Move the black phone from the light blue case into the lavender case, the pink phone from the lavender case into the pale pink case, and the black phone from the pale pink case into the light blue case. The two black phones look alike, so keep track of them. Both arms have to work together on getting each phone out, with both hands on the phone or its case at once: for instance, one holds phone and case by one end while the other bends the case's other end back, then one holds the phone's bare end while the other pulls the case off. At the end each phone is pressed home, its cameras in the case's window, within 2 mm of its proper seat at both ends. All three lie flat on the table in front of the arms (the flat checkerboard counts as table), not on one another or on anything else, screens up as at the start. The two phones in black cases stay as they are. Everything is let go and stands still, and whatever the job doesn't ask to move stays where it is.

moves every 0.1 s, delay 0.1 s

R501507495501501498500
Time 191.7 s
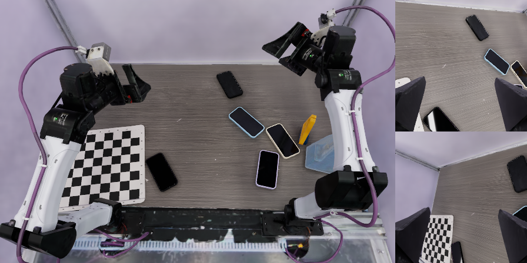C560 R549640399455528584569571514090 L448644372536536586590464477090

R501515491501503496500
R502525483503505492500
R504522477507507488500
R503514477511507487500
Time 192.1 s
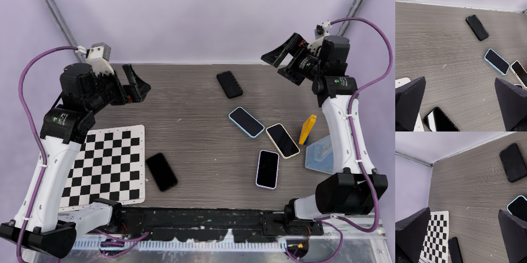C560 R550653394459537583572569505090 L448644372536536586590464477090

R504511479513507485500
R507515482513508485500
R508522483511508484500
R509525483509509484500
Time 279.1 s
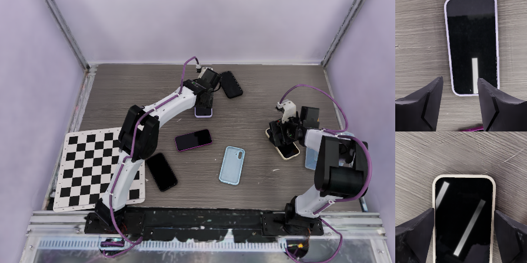C560 R572734379470573561591502542075 L493718413498576565599510492045

R501470510 L506452504518516488500
R498456510503499500490 L503456498519520487500
R496443513505498500490 L507445506523522484500
R496447512506498500490 L514436519526518481500
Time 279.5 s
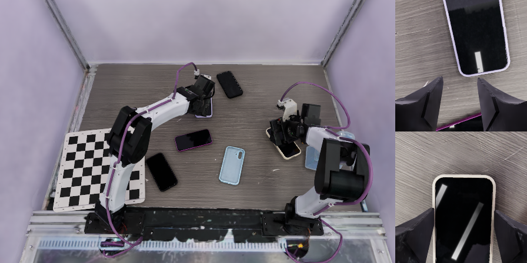C560 R572727379470575560591503542075 L488724403507579561596510476045

R497461510505498500490 L519435528525512482500
R496479506503498500490 L521437532523507484500
R482483502502493501490 L517443524522508485500
R468477503504487502490 L510447515521512485500
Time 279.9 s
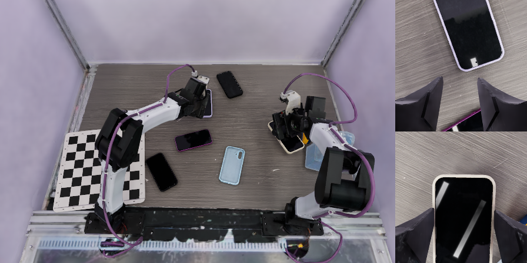C560 R572721379470574560591503542075 L489721403519575564594506465045

R460472504506483502490 L506447510521514485500
R455466505509481503490 L507438512522516483500
R453463506510480504490 L510429514524517482500
R464467507509484504490 L514431518523513483500
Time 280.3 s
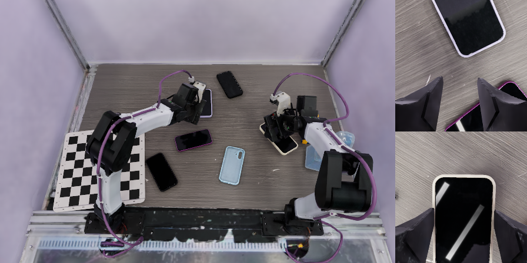C560 R561718377461574555584503555075 L485722398529574561588503453045

R467469507509485504490 L514433517523513484500
R464469506508484504490 L513435514522514484500
R455467504509481505490 L508438508521517484500
R451464503509479505490 L506436507521517484500
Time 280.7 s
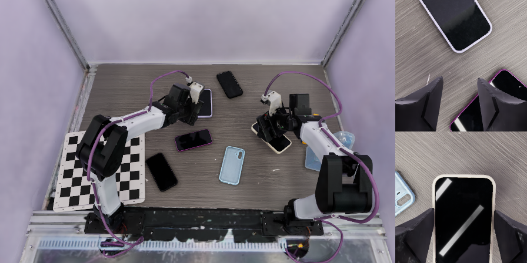C560 R553716376454573551577503564075 L485719395539571559583500444045

R450464503509479506490 L507432508522518484500
R450464501508479506490 L509431506522519483500
R452466501508480507490 L510435505522519484500
R450467500507479507490 L508437503521520484500
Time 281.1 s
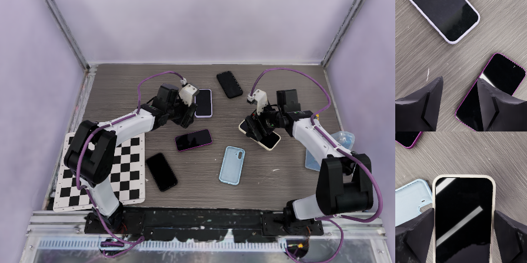C560 R538709375442569544562502578075 L482714390554566552572496431045

R450470499505479507490 L507438501521520484500
R451472499504479507490 L507439501521519484500
R449474498504479507490 L506439499521520484500
R449475496503478507490 L506439498520521485500
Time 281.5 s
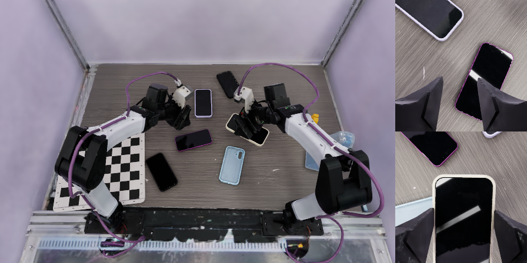C560 R526704374433566535548502588075 L481710386566560544560492421045

R451475496503479507490 L505441498520520485500
R449473496503478508490 L503443495519521486500
R449473495503478508490 L502446490517522486500
R451475494502479508490 L501450489516521487500
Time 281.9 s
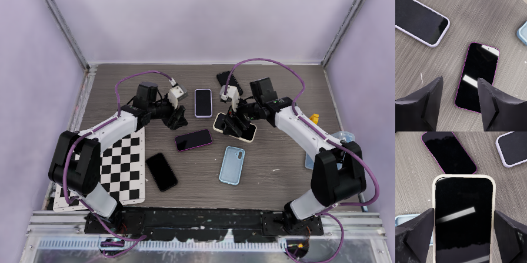C560 R514700372426563523531502595075 L479705383578553535546491411045

R449475493502478508490 L500450487516522487500
R449475492501478508490 L500449486516522487500
R455477493501480508490 L500450488516521487500
R463484493501484507490 L499447487516522486500
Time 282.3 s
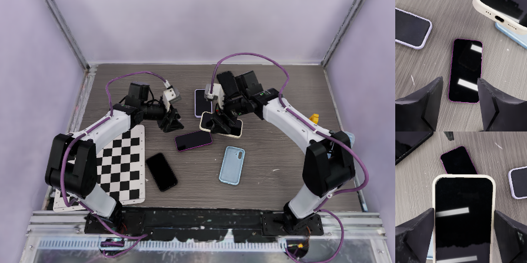C560 R500695372421561510514502599075 L477702376586548520530487405045

R473491493500487506490 L499445488517523485500
R480494494500490506490 L500444492518520486500
R483492497501492506490 L506451492517519487500
R486489499501494506490 L510460492515517488500
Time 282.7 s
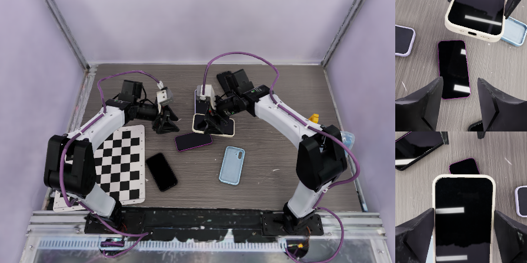C560 R497697370420560504507503600075 L475697371591541507513487402045

R487487499502495506490 L512464495514515489500
R487487499501495506490 L513470501513511490500
R487488499501495506490 L515473505513508491500
R487488499501495506490 L515474508513505492500
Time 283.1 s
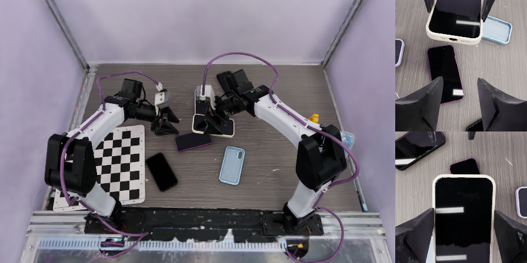C560 R496696370420560503507503600075 L476696368593538499504488401045

R488488500502495505490 L516475510513504492500
R491491501502497504490 L517476511513503492500
R495494502502498502490 L514477512512502492500
R498498501 L511478512511502493500
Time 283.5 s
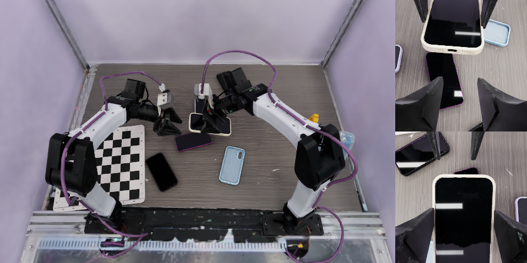C560 R493694369417556500502503600075 L479695367593537498501490401045

R499499502 L508479511511501493500
L507479511511501493500
L507478511511502493500
L506478510511502494500
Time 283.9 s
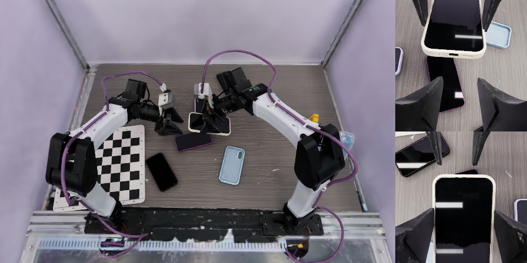C560 R493693370417556500502502600075 L479695368593536498502490400045

L506478509510502494500
L505480509509502495500
L504481508509501495500
L503484507508501497500
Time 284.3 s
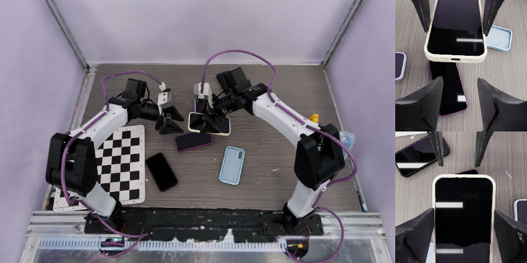C560 R493693370417556500502502600075 L480693369594533498500493400045

L502487505506500498500
L501490503504500499500
L500495501
hold
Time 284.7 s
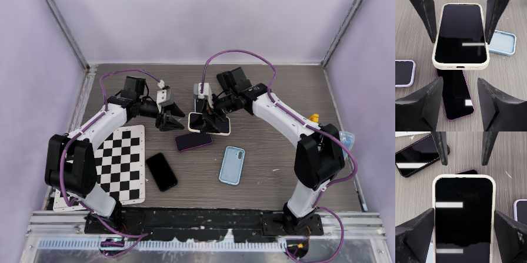C560 R493693370417556500502502600075 L481690370595530499499499400045

L500502500
L500503500
L500503500
L499503500
L499502500
L499502500
L499502500
L499502500
L499502500
L499502500499499501540
L500502500499500501540
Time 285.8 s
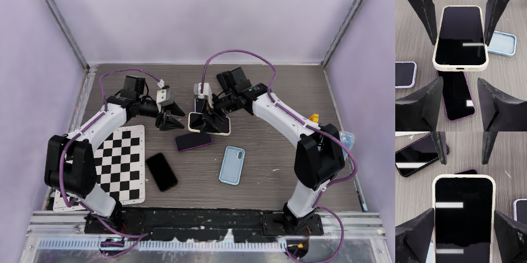C560 R493693370417556501502502600075 L481689370595530499499499400056

L500503500499500501534
L499502500499499501506
L500503500
L500503500
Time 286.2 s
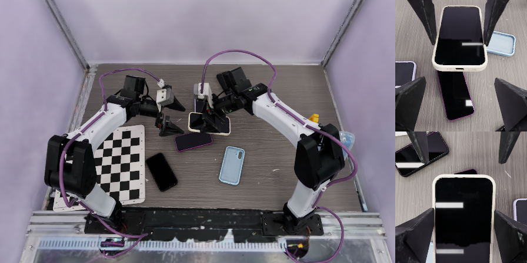C560 R493693370417556501502502600075 L481689370595530499499499400089

L500503500
L500503500
L500503500
L499503500
L504503501
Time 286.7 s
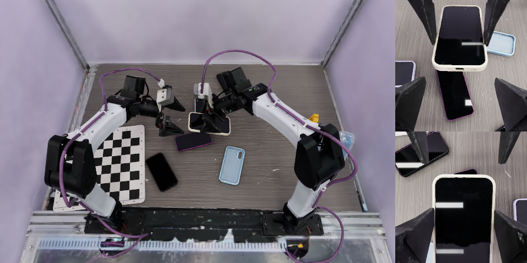C560 R493693370417556501502502600075 L481689370595531499500498400089

L508503501
L512503501500501500500
L513504501499501501500
L514506502
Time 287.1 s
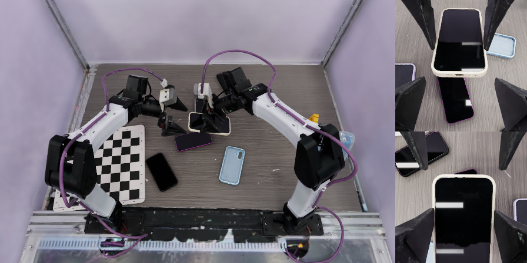C560 R493693370417556501502502600075 L484689370595531498499499400089

L514507503
L512506505
L510505505
L509505505
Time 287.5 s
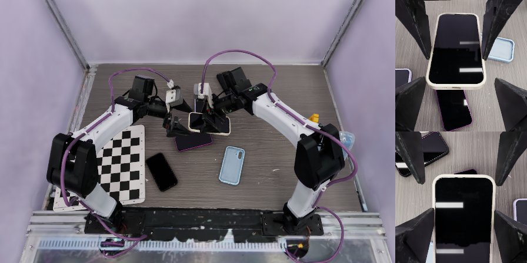C560 R493693370417556501502502600075 L488690369595532498498498400089

L509506504
L510508503
L509509502
L506509503
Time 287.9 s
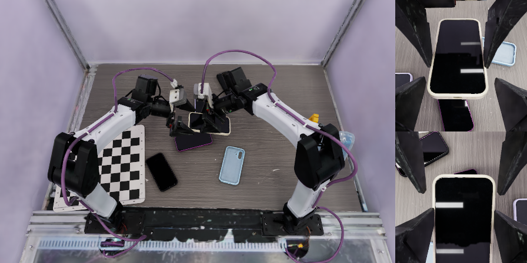C560 R493693370417556501502502600075 L491689370595532498498499400089

L503509502
L501509502
L500509502
L500509501
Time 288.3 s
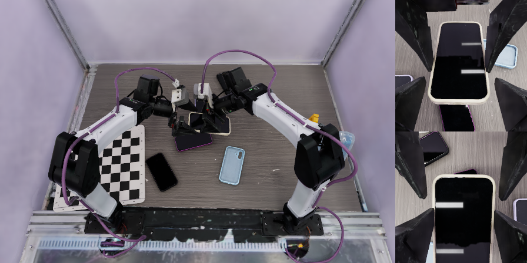C560 R493693370417556501502502600075 L492689370595531499499499400089

L500509501
L500509500
L500505500
hold
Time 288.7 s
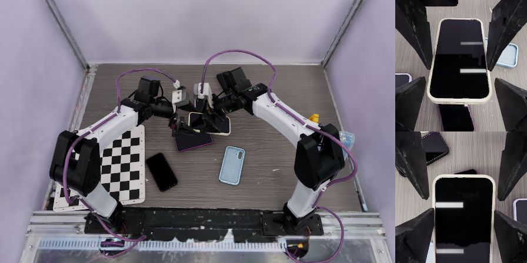C560 R493693370417556501502502600075 L492692370595532498499497400089

hold
hold
L500499500500501500460
L500499500500501500460
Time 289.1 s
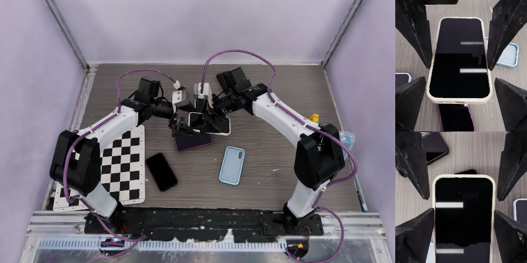C560 R493693370417556501502502600075 L492692370595532498499498400079

L500499500500501500460
L500499500499501500460
L500499499499501500460
L500499499499501500460
